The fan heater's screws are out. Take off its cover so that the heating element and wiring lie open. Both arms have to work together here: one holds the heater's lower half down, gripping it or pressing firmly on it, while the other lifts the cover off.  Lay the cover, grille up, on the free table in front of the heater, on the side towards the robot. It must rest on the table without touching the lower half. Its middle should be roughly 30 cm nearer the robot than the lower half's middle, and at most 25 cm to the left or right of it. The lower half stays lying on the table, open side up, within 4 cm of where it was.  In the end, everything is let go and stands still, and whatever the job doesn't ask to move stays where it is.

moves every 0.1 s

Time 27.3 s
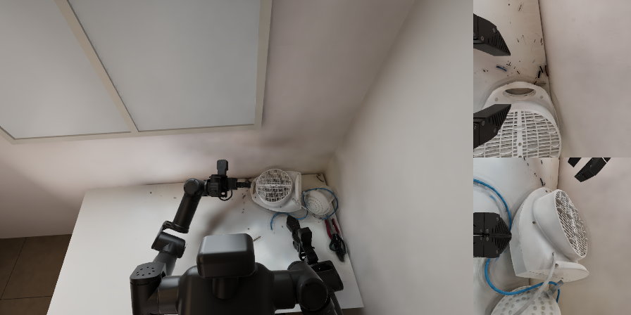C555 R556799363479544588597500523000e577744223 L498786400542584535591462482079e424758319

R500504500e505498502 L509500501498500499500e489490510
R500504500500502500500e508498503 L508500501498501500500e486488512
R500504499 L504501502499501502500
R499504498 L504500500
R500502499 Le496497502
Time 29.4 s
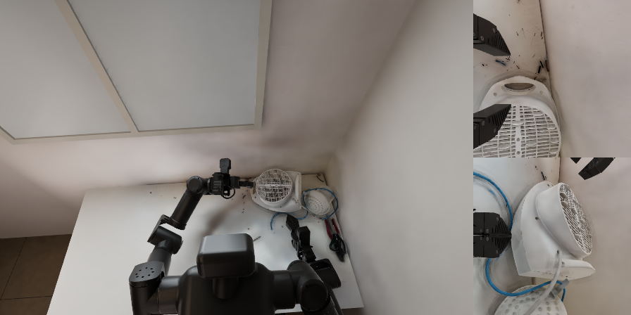C555 R556803365482544588598500520000e578746226 L501786401542585532591462483079e420754322

R500503507
R500502506
R500500506
R500500507e505503507
R500499508
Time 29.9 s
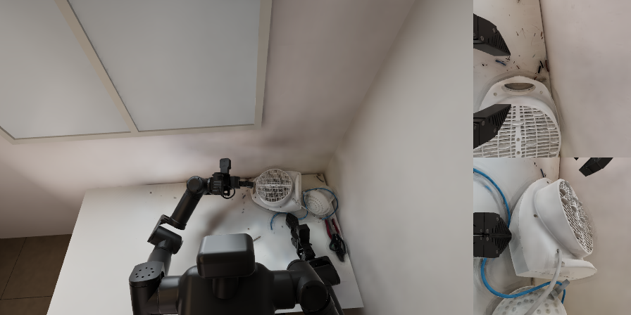C555 R557804368482544588598500520000e579748229 L501786401542585532591462483079e420754322

R500499507
R500499507
R500499507
R500498508
R500498508
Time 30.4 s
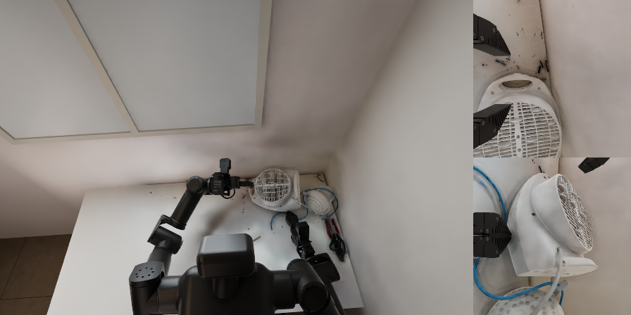C555 R557804371482544588598500521000e580749231 L501786401542585532591462483079e420754322

R500498508
R500498508
R499496509
R499493510
R500500500500500500500
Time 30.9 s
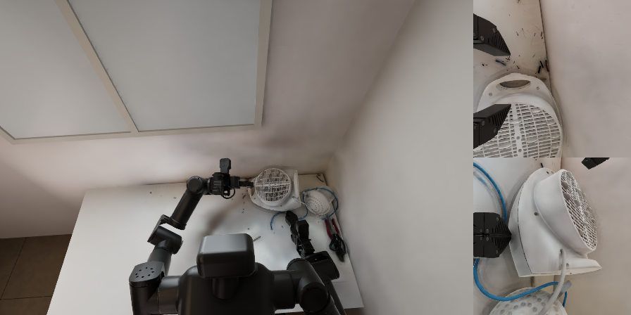C555 R557806372482546587598500520000e580751233 L501786401542585532591462483079e420754322

R500500500
R500499500
hold
R500498501
R500497502
R500496503
